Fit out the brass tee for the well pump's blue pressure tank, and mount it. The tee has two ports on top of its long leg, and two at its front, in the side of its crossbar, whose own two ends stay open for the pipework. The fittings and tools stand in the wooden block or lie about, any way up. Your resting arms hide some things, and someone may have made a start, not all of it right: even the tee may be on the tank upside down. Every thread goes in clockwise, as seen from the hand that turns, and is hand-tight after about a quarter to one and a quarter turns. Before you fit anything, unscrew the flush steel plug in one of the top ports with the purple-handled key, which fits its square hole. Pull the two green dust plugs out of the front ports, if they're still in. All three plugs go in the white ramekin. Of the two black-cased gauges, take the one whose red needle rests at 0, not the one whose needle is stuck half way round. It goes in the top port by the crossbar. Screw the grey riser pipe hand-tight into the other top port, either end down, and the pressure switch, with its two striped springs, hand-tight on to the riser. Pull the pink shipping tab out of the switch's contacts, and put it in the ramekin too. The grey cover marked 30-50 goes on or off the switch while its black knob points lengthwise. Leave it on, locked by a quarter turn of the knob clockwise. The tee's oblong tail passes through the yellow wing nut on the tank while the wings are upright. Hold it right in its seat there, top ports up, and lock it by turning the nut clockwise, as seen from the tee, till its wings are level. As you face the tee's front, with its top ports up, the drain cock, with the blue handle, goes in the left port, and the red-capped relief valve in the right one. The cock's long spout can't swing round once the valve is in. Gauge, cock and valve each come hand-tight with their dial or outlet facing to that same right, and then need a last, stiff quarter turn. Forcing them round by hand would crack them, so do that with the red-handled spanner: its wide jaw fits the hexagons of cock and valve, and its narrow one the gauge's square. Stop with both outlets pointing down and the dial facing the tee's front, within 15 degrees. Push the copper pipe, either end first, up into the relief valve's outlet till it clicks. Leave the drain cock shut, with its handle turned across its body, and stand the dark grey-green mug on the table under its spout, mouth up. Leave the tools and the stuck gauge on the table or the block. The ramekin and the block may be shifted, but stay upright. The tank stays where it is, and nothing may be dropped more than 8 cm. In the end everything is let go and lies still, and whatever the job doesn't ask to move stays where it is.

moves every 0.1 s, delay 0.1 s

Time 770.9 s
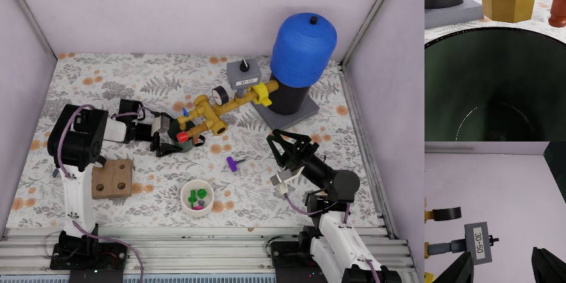C560 R540664352421474556517404478043 L482728386597525503503500400088

L502505496
L502505496
L502505496
L502505496
L502505496
L502504497
L502504497
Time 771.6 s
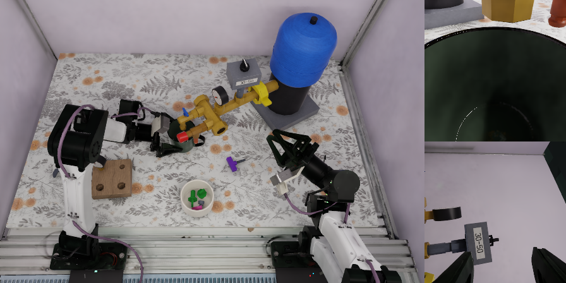C560 R540664352421474556517404478043 L482728386597525503503500400088

L501504497
L500504497
L500504498
L500504498
L500504498
L500504498
L500504498
L500503499
L500503499
L500503499
L500503499
L499503499
L499503499
L499503499
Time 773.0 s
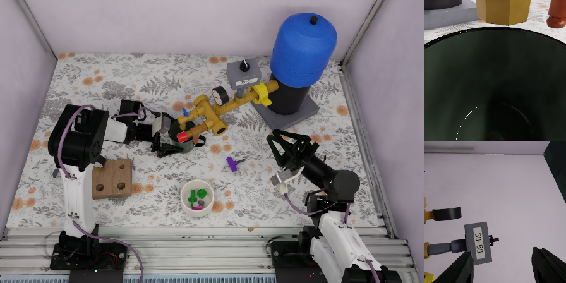C560 R540664352421474556517404478043 L482728385597525503503501400088

L499503499
L498502501
L497501504
L497501503498499501514
L497501504497499501506
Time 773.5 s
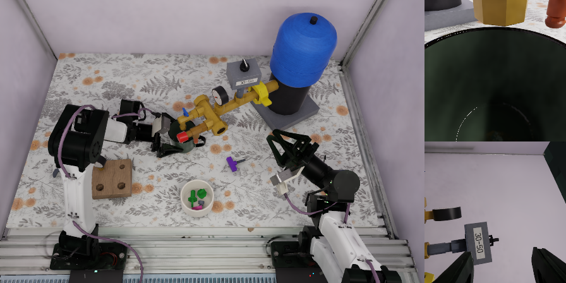C560 R540664352421474556517404478043 L482728385597525503502501400088

L497501503497498501506
L497497505
L497494506
L497492507501500497500
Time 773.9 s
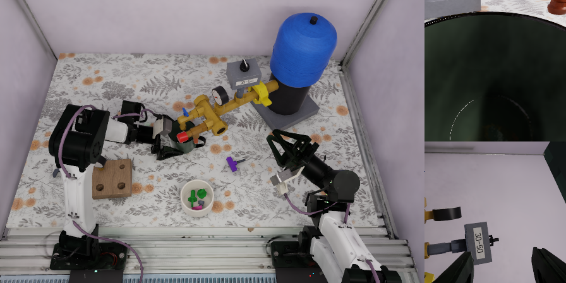C560 R540664352421474556517404478043 L482730384596529503503498400092

L495492505500500497500
L493493503500501497500
L491492502499501497500
L489490502500502497500
L487488503501501496500
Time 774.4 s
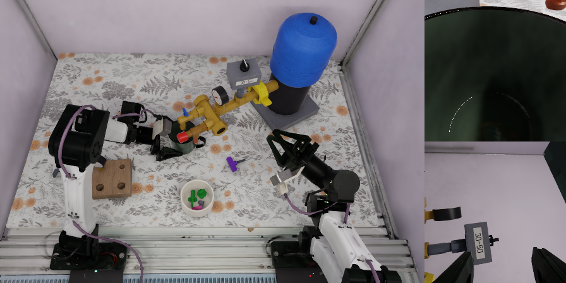C560 R540664352421474556517404478043 L482731383596530502503496400093

L487486504502501496500
L487484504503502495500
L488483504503502495500
L487480504503502495500
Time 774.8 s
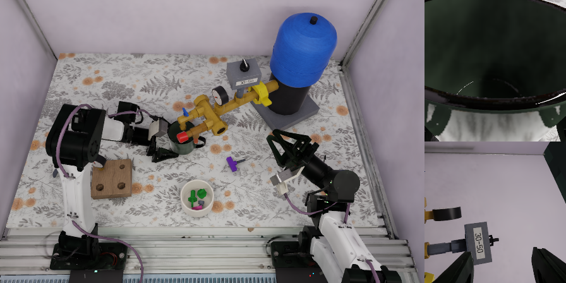C560 R540664352421474556517404478043 L478732383595531501504493400093

L487480504503502495500
L485479504504502495500
L484477505505501494500
L483476506505501494500
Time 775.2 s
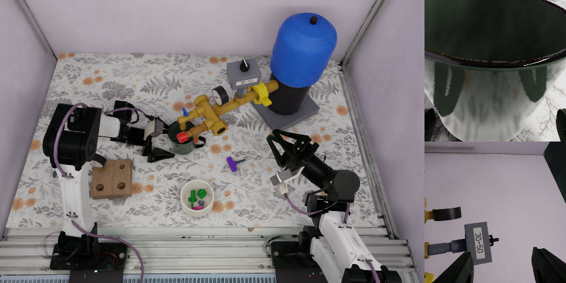C560 R540664352421474556517404478043 L475732382595531500503492400093

L483476505505501494500
L484474506505501494500
L484475506505501494500
L484475504503501494500
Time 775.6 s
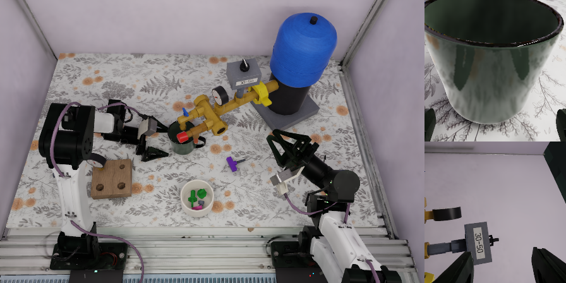C560 R540664352421474556517404478043 L470730382595531500503493400093

L484474504502501494500
L485471503502500494500
L485469502501500494500
L486465501501500494500
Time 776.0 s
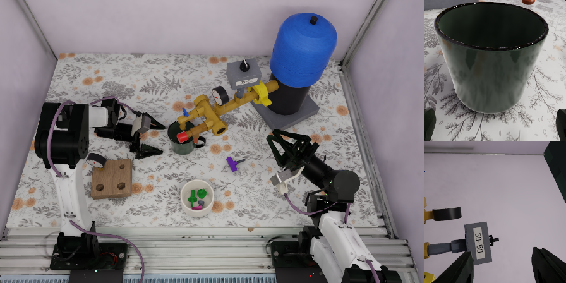C560 R540664352421474556517404478043 L466727382595531500502494400093

L485460504502499494500
L485457506503499494500
L485456507504498494500
L486456510506498494500
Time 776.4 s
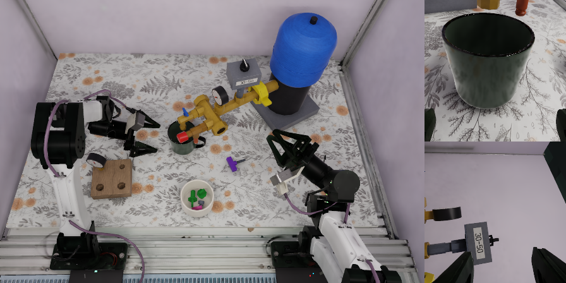C560 R540664352421474556517404478043 L462722382595530498501492400093

L487458512508498495500
L491464511508498495500
L494469509507498495500
L496473507506498495500
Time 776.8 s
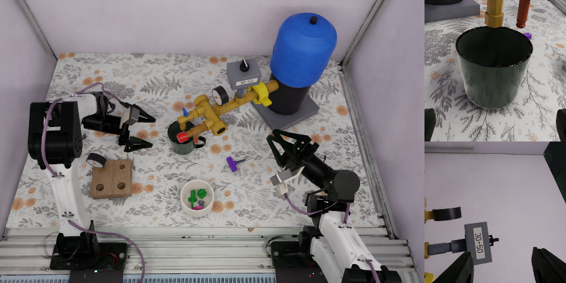C560 R540664352421474556517404478043 L459717383595530499501494400093

L497474507505498495500
L497474508506497495500
L497475508506497495500
L497477508506497496500
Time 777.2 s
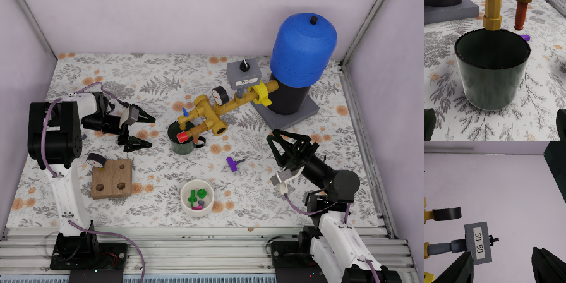C560 R540664352421474556517404478043 L459716383596529499501494400093

L497482507504498497500
L499491505502499498500
L500499502
L501503498
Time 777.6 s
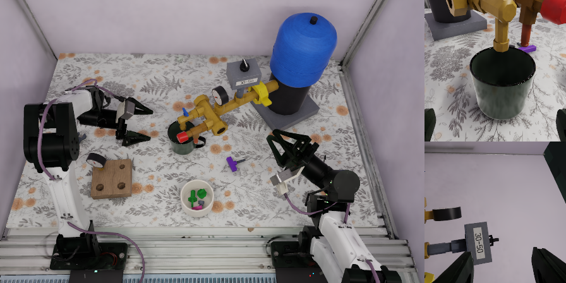C560 R540664352421474556517404478043 L458710386597526503503501400093

L500505497
L500505497
L500505497
L500505498
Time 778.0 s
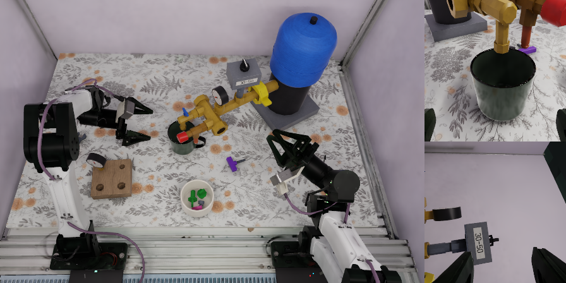C560 R540664352421474556517404478043 L458710386597525503503500400093

L500505498
L500505498
L500505499
L500505499
L500505499
L500505499
L500504499
L500504499
L500504499
L500503499
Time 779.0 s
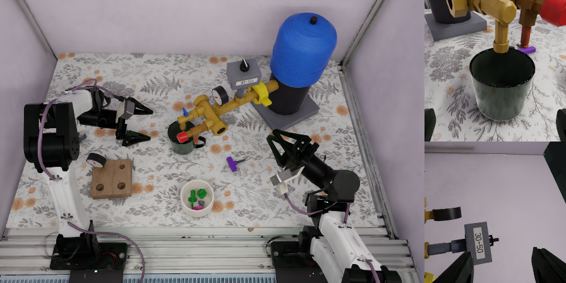C560 R540664352421474556517404478043 L458710386597525503503500400093

L500502499
hold
hold
hold
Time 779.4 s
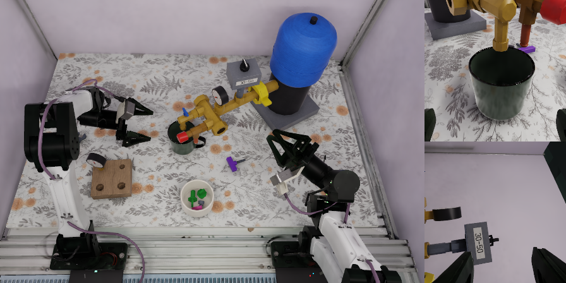C560 R540664352421474556517404478043 L458710385597525503503499400093

done
